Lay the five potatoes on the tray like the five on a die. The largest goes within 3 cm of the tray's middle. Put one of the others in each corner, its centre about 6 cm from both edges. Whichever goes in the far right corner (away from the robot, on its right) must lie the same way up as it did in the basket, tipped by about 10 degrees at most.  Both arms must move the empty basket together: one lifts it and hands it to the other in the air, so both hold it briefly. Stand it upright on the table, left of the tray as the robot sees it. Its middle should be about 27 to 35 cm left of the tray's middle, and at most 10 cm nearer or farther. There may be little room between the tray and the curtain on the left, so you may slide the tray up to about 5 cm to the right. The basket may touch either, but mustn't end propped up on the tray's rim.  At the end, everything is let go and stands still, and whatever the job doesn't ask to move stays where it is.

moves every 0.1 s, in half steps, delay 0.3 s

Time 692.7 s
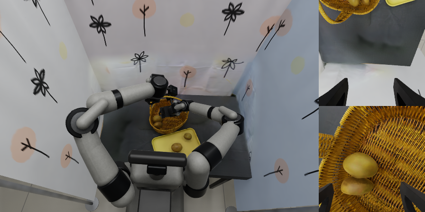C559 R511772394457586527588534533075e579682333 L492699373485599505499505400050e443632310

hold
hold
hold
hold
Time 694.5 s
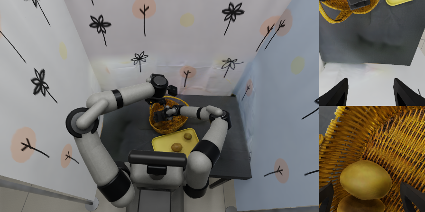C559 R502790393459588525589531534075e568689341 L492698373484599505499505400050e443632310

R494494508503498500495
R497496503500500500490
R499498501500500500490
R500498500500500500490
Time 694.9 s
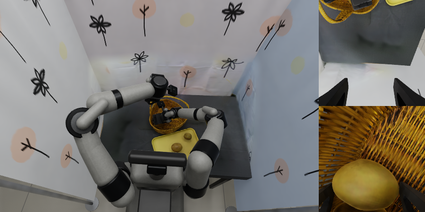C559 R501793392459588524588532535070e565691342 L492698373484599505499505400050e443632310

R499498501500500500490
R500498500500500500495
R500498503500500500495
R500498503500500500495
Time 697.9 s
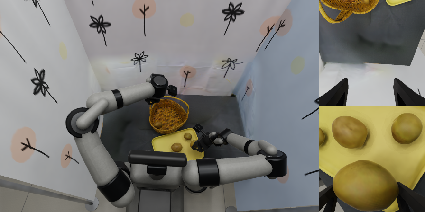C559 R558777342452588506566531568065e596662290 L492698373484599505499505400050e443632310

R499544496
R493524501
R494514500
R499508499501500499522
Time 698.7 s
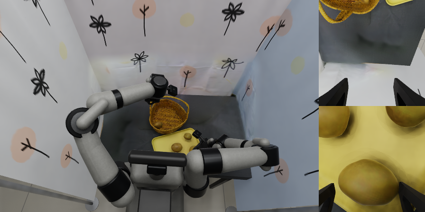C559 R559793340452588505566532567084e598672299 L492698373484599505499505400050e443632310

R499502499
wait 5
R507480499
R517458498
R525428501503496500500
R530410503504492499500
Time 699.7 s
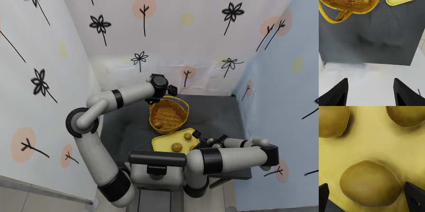C559 R559793340452588505566533567086e598671297 L492698373484599505499505400050e443632310

R491420516507480496495
R454438533510468496495
R414458542513456499490e497498532
R404468548516454497490e496506552
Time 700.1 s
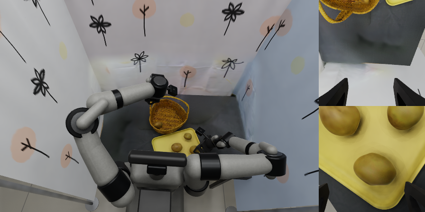C559 R562778341453588505563530572084e597665291 L492698373484599505499505400050e443632310

R399482555514454495490
R399498552512454492490
R402498577516454491490
R410504586516454491490
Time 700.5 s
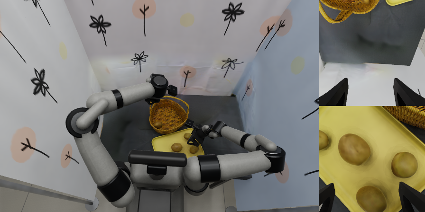C559 R544771351454589499538521590069e595664298 L492698373484599505499505400050e443632310

R413510583515454489491
R411510580512454489494
R414508575512458489500
R421506571510460491500e445534571
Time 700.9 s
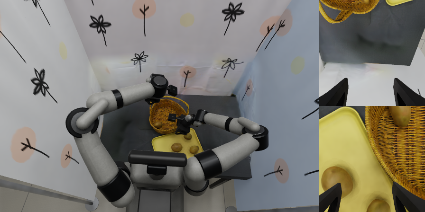C559 R526771369460592497509507599053e587668317 L492698373484599505499505400050e443632310

R444506545507472493500e461528546
R465506526504482496500
R493508507499492496500
R504506504
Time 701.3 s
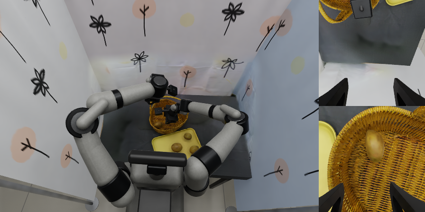C559 R510770384467594496483498599052e578673331 L492698373484599505499505400050e443632310

R503504497
R504502499
R504502499
R504502499
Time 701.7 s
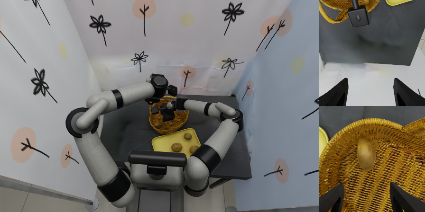C559 R509772385468595495480498598052e575674334 L492698373484599505499505400050e443632310

hold
hold
R497520497501498501500
R490538495
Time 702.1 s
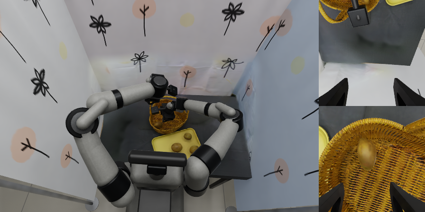C559 R509772385468595495480499598052e575675334 L492698373484599505499505400050e443632310

R481562490501498504500
R477572489501496504500
R478568487
R478558490
R476550497
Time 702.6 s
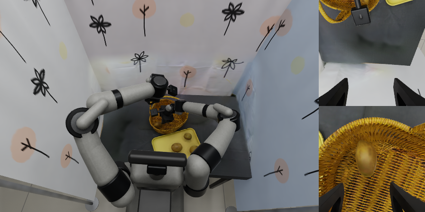C559 R507782384467594495478498597052e574681337 L492698373484599505499505400050e443632310

R479550497
R486536496
R489520497
R496508501501500501495
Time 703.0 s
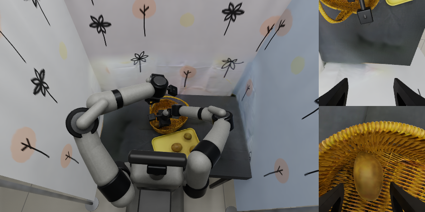C559 R503792383467594494477498597052e571688339 L492698373484599505499505400050e443632310

R499504501501500501495
R499502501501500501490
R500500503503500500490
R500500503503500500490
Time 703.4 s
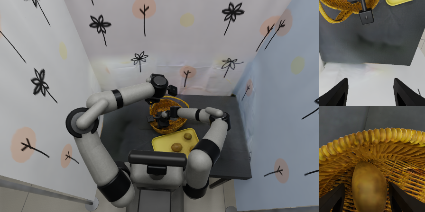C559 R502795382466594494477498597048e570691340 L492698373484599505499505400050e443632310

R500500500500500500490
R501500499500500500490
R501500499500500500495
R501500499500500500495
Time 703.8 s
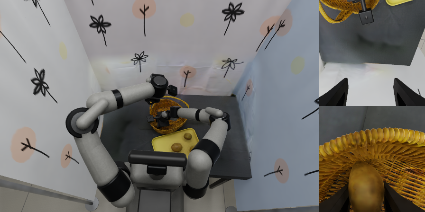C559 R502795383466594495477497597035e570691340 L492698373484599505499505400050e443632310

R500500500500500500495
R499500499500500500505
hold
hold
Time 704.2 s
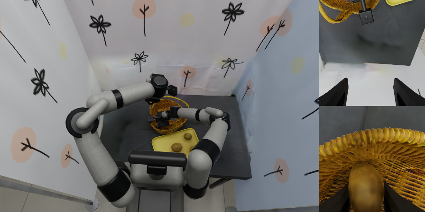C559 R502795383466594495477497597035e570690340 L492698373484599505499505400050e443632310

R510480502
R517460501
R528426502
R535402509
R538396506500502500500
R535400501501506501500
R518424463498514504500
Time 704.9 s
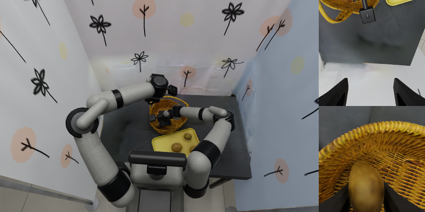C559 R506784382467594494477498597035e574683337 L492698373484599505499505400050e443632310

R507448432497520505500
R493482402498526504500e539488457
R492502389499530501500e537506464
R487534396499528499500
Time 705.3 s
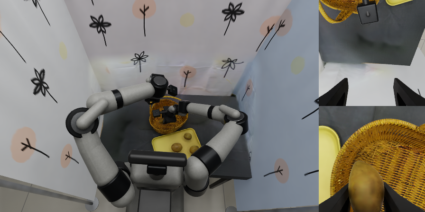C559 R510769375464593496484498599035e580673329 L492698373484599505499505400050e443632310

R492562408500526494500
R495580443502518496500
R489584461499506501500
R492576485
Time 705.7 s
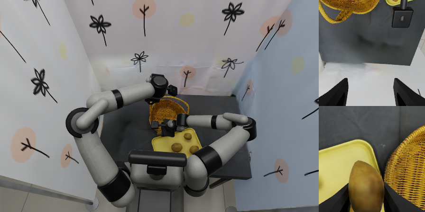C559 R509773357465594504502496600035e585674325 L492698373484599505499505400050e443632310

R497566497
R492546500
R492536500
R494522500
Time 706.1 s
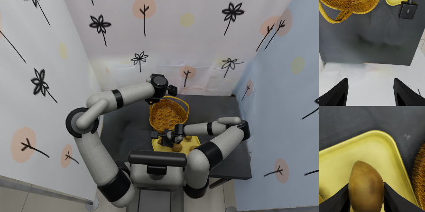C559 R509790350467594506508497600035e584687328 L492698373484599505499505400050e443632310

R496512501
R496504501500500500522
R496500504500500500522
R496500504500500500515e503510497
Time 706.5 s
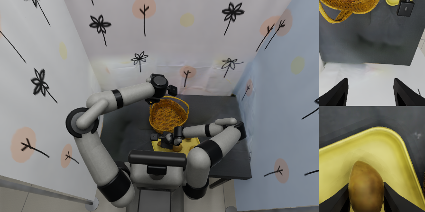C559 R508795350466594505508497600035e583691330 L492698373484599505499505400050e443632310

R497500503e504508496
hold
hold
hold
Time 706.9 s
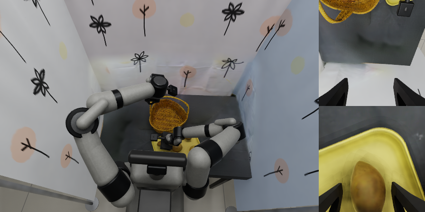C559 R508796350467594506508497600055e583692330 L492698373484599505499505400050e443632310

hold
hold
hold
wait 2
R504480499
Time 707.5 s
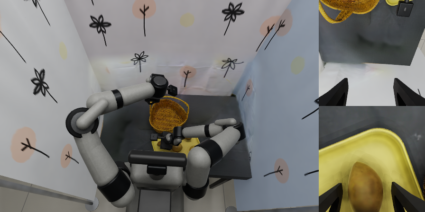C559 R508796350467594506508497600055e584692330 L492698373484599505499505400050e443632310

R510460499
R521428503
R534408508502500496500
R538410533508492485495
R538424557510484475495
R528442577513480470492
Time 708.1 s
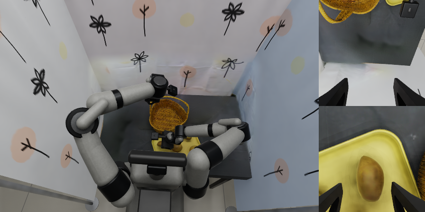C559 R511784349466594505506497600055e585683327 L492698373484599505499505400050e443632310

R522456582513478467495
R514474560510482475500
R506480543508486485500
R503492519503494492500
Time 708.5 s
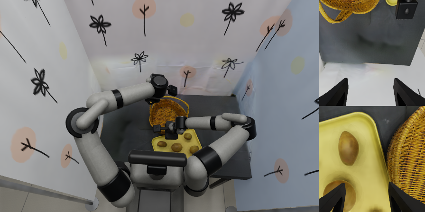C559 R517773359482598506495493600047e584671325 L492698373484599505499505400050e443632310

R501496510e500502503
hold
hold
R502502496
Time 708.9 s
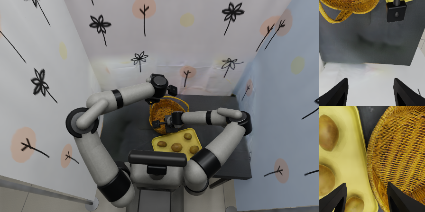C559 R519770366492599510487489599046e579667327 L492698373484599505499505400050e443632310

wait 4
R496526501500500500495
R493550504500500500495
R489576502
R487584501500502500500
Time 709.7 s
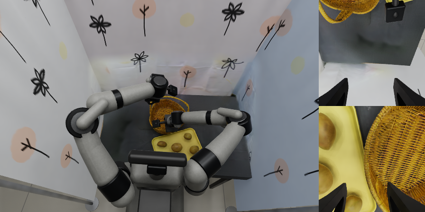C559 R518770367491599510487489599043e578670329 L492698373484599505499505400050e443632310

R489566499
R493544498
R497520503500500500460
R498506507503500500460
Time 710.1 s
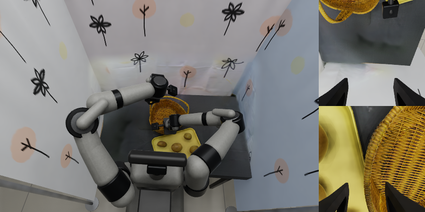C559 R517783367491599509488490599041e577677333 L492698373484599505499505400050e443632310

R497502503503500500475
R497502500500500500494
R497502500500500500494
R497502500500500500494
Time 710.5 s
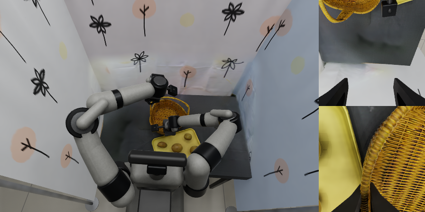C559 R517787368492599510488490599007e576681335 L492698373484599505499505400050e443632310

R497502500
hold
hold
hold
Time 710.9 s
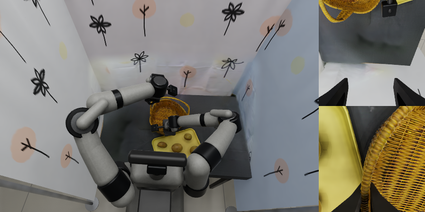C559 R517787368492599510488489599007e576681335 L492698373484599505499505400050e444632310

R497482505 L497492505498500510500
R497464511 L495482512496502517500
R495436518 L499478514496502517500
R490410531 L501480510496502514500
R483402526 L500490506500502508500
R477408510504498499494 Le521492484
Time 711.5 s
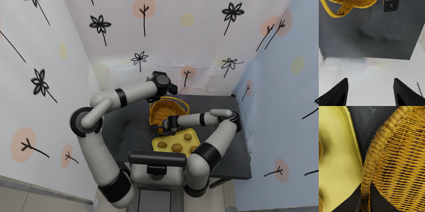C559 R516784367492599508488491599007e576679334 L491696375478597503500503400050e447631310

R452436468501492499494 Le518492481
R438458446503490500494 L504496502
R425482425501490501494e474526528 L504496502
R418490423501488501494e468546539 L504498502
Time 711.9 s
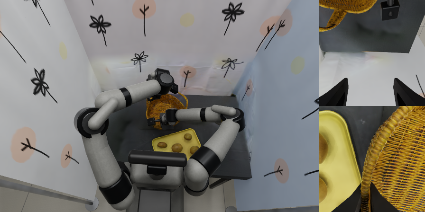C559 R510767368492599508486491599007e574671334 L490695375473596501500501400050e451630309

R429498429500490500494
R440498433499490501494
R456494459501494501494 Le515494487
R470494473 Le518494484
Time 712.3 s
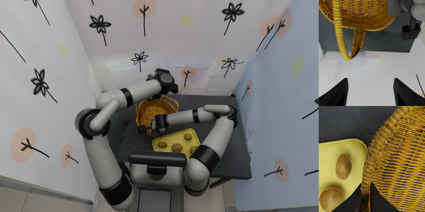C559 R496765353492599508480490597007e569675338 L491694376473596502499502400050e453629308

R485494492e486494505
R494494500e492482500
R500494508
R504496510
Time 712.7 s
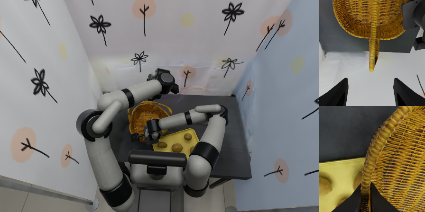C559 R489765345491599507477491597007e564681342 L491694376473596503498502400050e454629306

R504496510
R502496509
R503496506
R501498504
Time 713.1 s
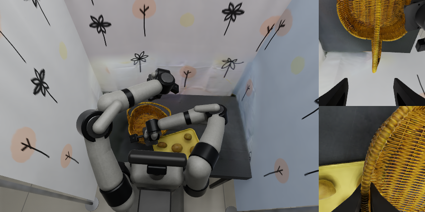C559 R489765345491599506477492597007e563680342 L491694376473596503498502400050e454629306

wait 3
L493524498500502500490
L489546497500502500490
L484566491497502500494
L478572493
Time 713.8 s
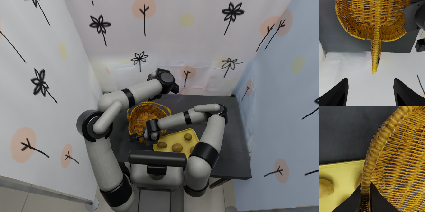C559 R489765345491599507477491597007e563679342 L491694376473596504498503400047e454629306

L481556493
L488538495
L493516498499500499460
L496506498499500499460
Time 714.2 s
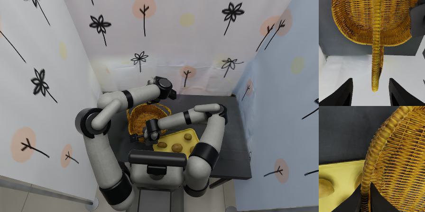C559 R489765345491599507477491597007e563679342 L489707375473596504495503400039e452630309

L496502498500498500475
L497502500500498500492
L497502500500500500492
L497502500500500500492
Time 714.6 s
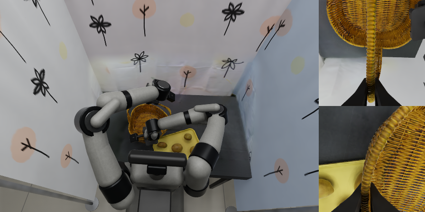C559 R489764346491599507477491597007e563679342 L488709375473596504495503400008e451631311

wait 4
R500500500500498500530
R500500500500498500530
R501500499500500500524
R502504493497500500505 L501494504
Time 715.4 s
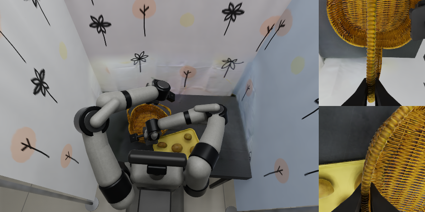C559 R489764346491599508477490597012e563679342 L488709375473596504495503400008e451631311

R503504495 L500494503
R502502496 L500494503
R502502496
R503472495
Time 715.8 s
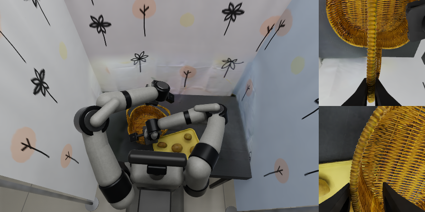C559 R489764347491599509476489596035e563677342 L487711374473596503495501400008e450631311

R505442493
R523424496
R545426497e540406443
R585454502e569406409
R614480511
R637498509 L485500486500498500492
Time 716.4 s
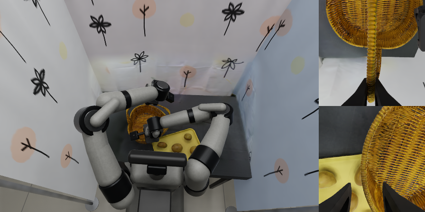C559 R493752345490599507476490597035e570669334 L487710375473596503496502400008e450631311

R633494510 L469500474500496500492
R597490510 L441502449500492500492
R566492508e512468414 L420504435500490500492
R524494506e491472460 L406502425499488499492
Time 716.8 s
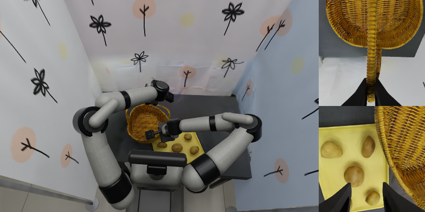C559 R516750345490599507475490596035e583656314 L485709373473596503496502400008e447631307

R512496508 L406498425501488499492
R503496506 L413508427501490499492
L422520431501492499492
Re485484495 L450550453
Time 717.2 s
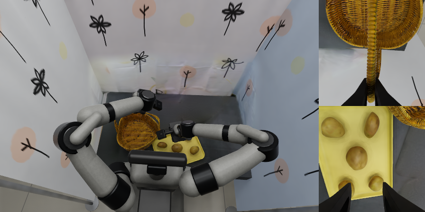C559 R524750345490599508476490597035e586651300 L470711360472596501502502400008e438631295

Re480480496 L475570475499496499492
R501498504 L495576491
L496576490
L499562493
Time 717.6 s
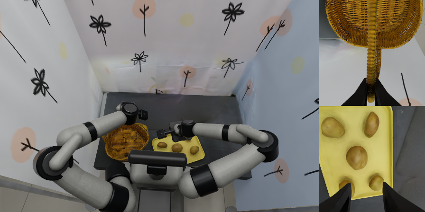C559 R524749345490599508476490597035e585649299 L456718350473596502507504400008e429635283

L499548490
Re480482496 L499532490
Re479480497 L500524492
R498496504 L500514494
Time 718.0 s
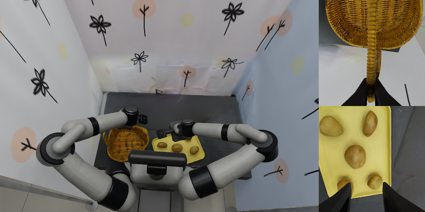C559 R524749346490599509476489596035e584648299 L455730350473596500509503400008e428636291

L500510494
L502510493
L502510493
L502510493
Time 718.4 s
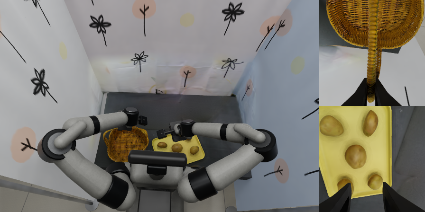C559 R524749346490599509476489596035e582646298 L455731350473596501509503400008e427636293

L502510493
L502510493
L502510493
L500510492497502500532
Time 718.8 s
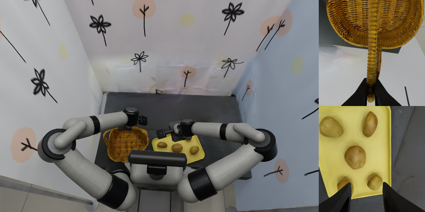C559 R524749346490599509476489597035e582646299 L455731350473596501509503400008e427636293

L502510490497502500532
L503508492497502500526
L503506495497502500507
L502504496
